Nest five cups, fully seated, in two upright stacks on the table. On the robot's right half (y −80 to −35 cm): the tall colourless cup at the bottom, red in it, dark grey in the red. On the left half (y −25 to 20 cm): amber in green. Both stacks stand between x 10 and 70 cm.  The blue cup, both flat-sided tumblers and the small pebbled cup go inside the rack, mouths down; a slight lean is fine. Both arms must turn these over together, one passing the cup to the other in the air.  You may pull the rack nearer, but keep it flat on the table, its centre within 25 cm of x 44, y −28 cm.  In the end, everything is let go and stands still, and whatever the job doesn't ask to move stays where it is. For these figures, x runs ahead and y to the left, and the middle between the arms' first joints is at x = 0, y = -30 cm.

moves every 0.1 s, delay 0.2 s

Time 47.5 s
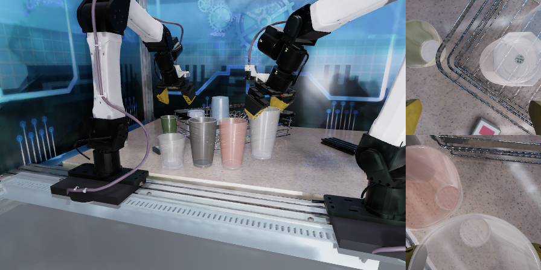C515 R539534427473590535579500561081 L473535494520589540591498459091

R537499494498513500490 L449499484497483502500
R536503493497514500490 L449499483497483502500
R536508492497514500490 L449499483497483502500
R536512490496514500490 L450500482497483502500
R535513490497513500490 L452501482496483502500
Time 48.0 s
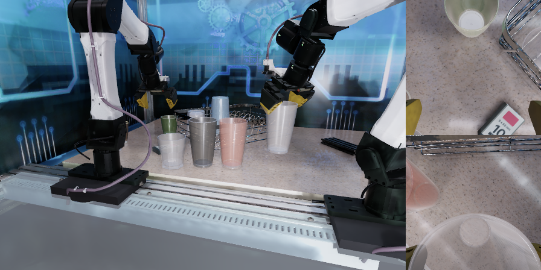C515 R552531428479589541588499547081 L452539490510592539598497481091

R535512492497513500490 L452501482496483502500
R533510493498513500490 L452501482496483502500
R531509494499512500490 L454501481496484502500
R522508494499509500490 L467498483498488502500
R521507495500509501490 L472496484498490502500
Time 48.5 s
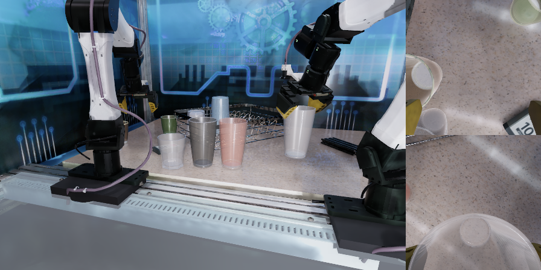C515 R564534427486590541594499534081 L436542487502593535600497500091

R521506496500508501490 L475496485498491502500
R522507497501509501490 L474495487498491502500
R519506497501508501490 L476496486498492502500
R514505497501506501490 L481497486498493501500
R510503498501504501490 L486497487498495501500
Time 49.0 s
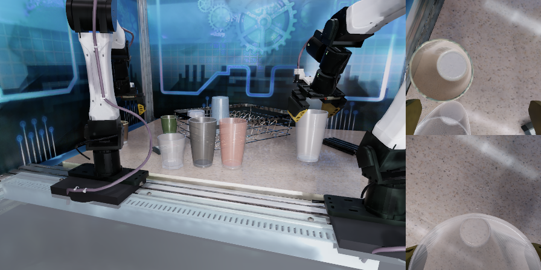C515 R572536427491591541597499523081 L426544485498594534599498512091

R510503498502504501490 L488496488498496501500
R510503497502504501490 L489496489498496502500
R511504497501504501490 L488496489498496502500
R511503497501504501490 L487497488498496501500
R510503498501504501490 L487497488497496501500
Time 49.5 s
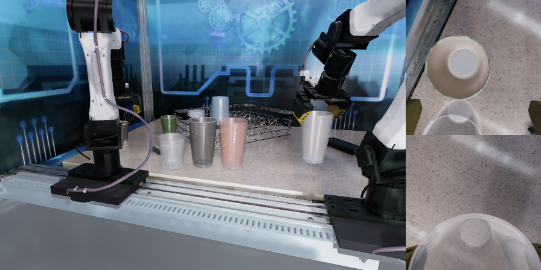C515 R576537427493591541599499517081 L422544484496594533598498517091

R507503497 L490497489497496501500
R504504497 L494497490497498501500
R502504496 L495497490498498501500
R502504496 L495497490498498501500
R502503496 L495497491498498501500
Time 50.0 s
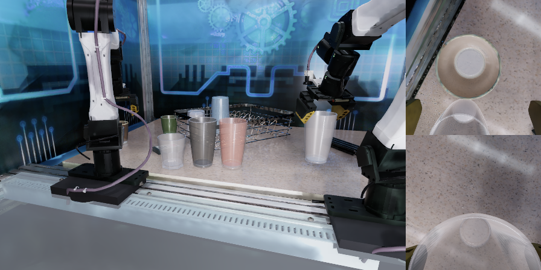C515 R578538427495591541599499514081 L420544483495594532598498520091

R502503496 L495497491498498501500
R501501497 L496496491
L497496494
L499496496
L499496498
L500498500
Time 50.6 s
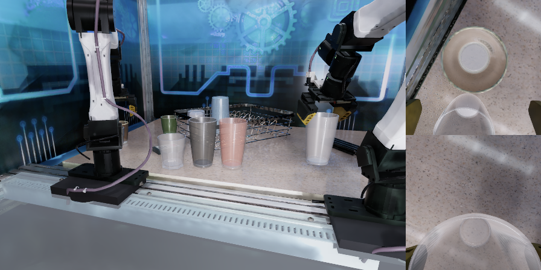C515 R579538426495591542599499513081 L419544481494595530598499522091

hold
hold
hold
R500504500501499501490
R500508499
R500511499
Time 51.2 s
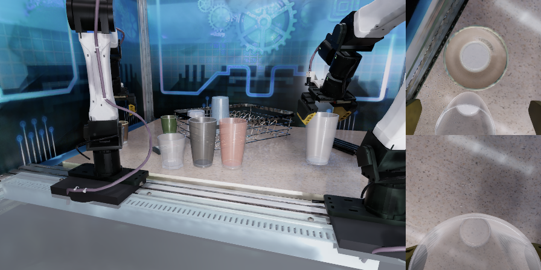C515 R579538426495590542599500513081 L419544481493595530598500522091

R499511501
R500509503
R500507503
R500504503
R500501503
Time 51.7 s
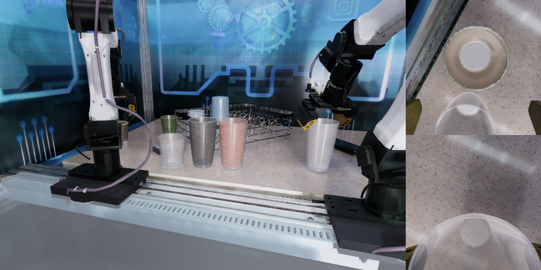C515 R579543425494591542599500514081 L419544481493595530598500522091

hold
hold
R499501500500500501514
R499501500500500501513
R500501500500500501512
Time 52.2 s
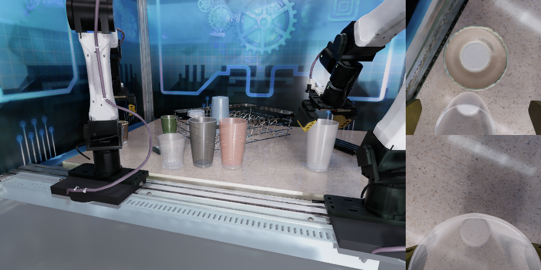C515 R579543426494590543599500514081 L419544481493595530598500522091

hold
R500502498
R499502498
R499502498
hold
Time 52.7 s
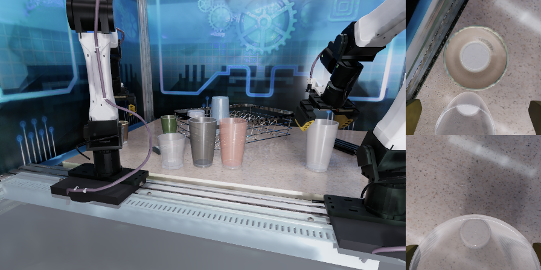C515 R579543426493590544599501514093 L419544481493595530598500522091

R500495499
R500488499
R500479499
R500470499
R499456500
R499449498
R481452494498493499500
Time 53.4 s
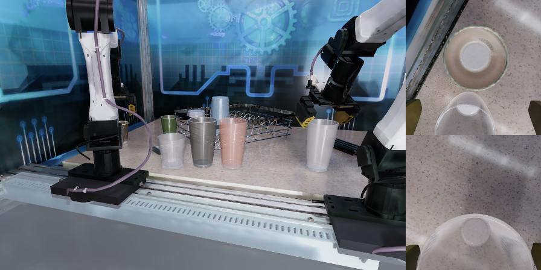C515 R579537427493589545599501514093 L419544481493595530598500522091

R464460489496487499500
R453480486494484499500
R454495486493484498500
R459506489493487498500
R474505493495493498500
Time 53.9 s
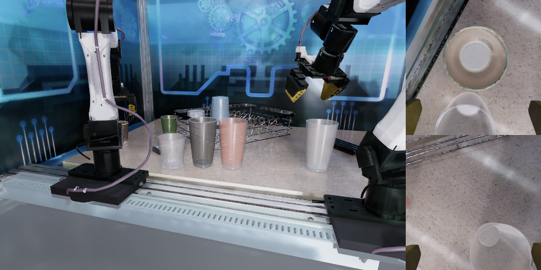C515 R568522427486587547596500529093 L419543481493595531598500522091

R474504496497493498500
R470504498498492498500
R460506499498488498500
R471505502499492498500
R471502506501492498500
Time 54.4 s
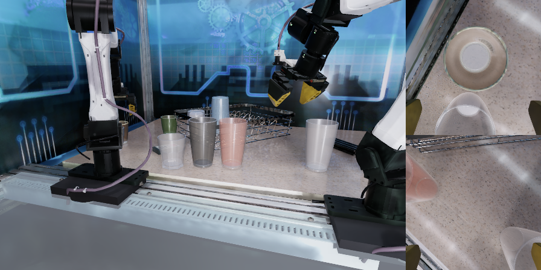C515 R553525423478590538588502547093 L419543481493595531598500522091

R466500507502491499500
R458502507502488499500
R466500509503492500500
R471498510504493500500
R473496509504493500500
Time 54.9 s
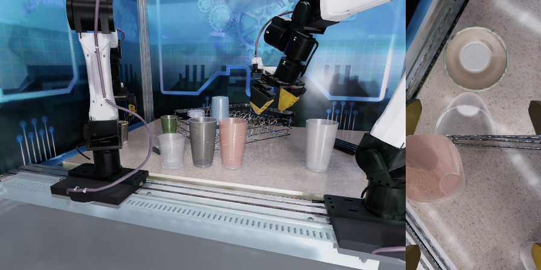C515 R540530421474591531579502561093 L419543481493595531598500522091

R472496508503493500500
R474497508503493500500
R478496508503494500500
R482496508503495500500
R483496508503496500500
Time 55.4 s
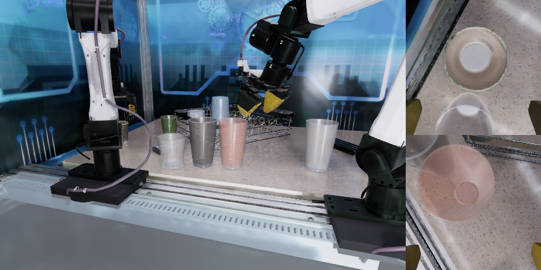C515 R532531421471591529573502568093 L419543481493595531598500522091

R484496507503496500500
R483496507503496500500
R483496507502496500500
R484496507502496500500
R487496507502497500500
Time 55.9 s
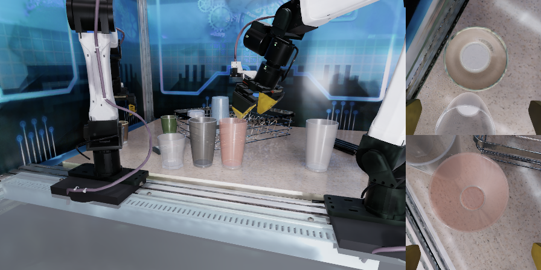C515 R528532422469591528570501572093 L419543481493595531598500522091

R490495506
R491495506
R491495506
R491495506
R491495506
R493496505
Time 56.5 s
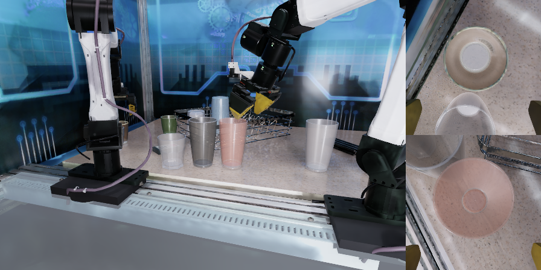C515 R526532422469591528568501573093 L419543481493595531598500522092

R497498503
hold
hold
hold
R499505502 L500506501
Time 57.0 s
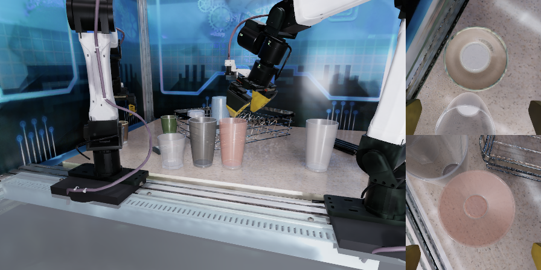C515 R524531423468590529567501574093 L419543481493595531598500522092

R498511503 L500512502499500500500
R495518506 L499521506
R494525507 L499527508
R492530508 L497527514
R491532508 L495523518
R489527509 L494518522
R489523509 L494514523
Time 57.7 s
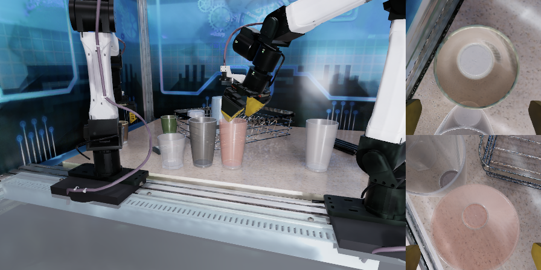C515 R520537428467590529567501574093 L418553484494596528598500522091

R492517508 L494507522
R494512507 L494501521503500501500
R497506505 L495494518504500501500
R499502504 L496493514504500501500
R500500503 L498494509
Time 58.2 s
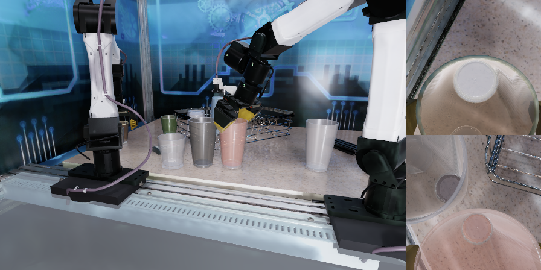C515 R516543430468591527566501575093 L417559489494596527598500522091

R501500502 L498495507
R501500502 L499495507
R501500502 L499495507
L499496506
L499497504
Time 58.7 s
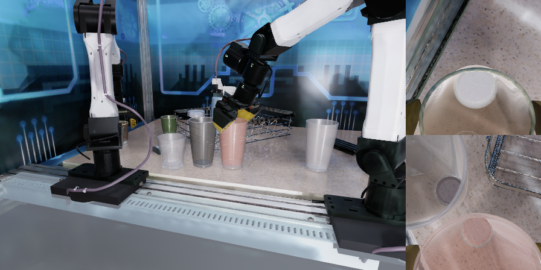C515 R516543431468590528566500575093 L417558490494596529598500522092

R501501501500502500460 L499499501500500501460
R500501500500501500460 L500500500500500500460
R500501500500501500460 L500500500500500500460
R500500500500501500460 L499500499500500500460
R500500500500500500460 L500500500500500500460
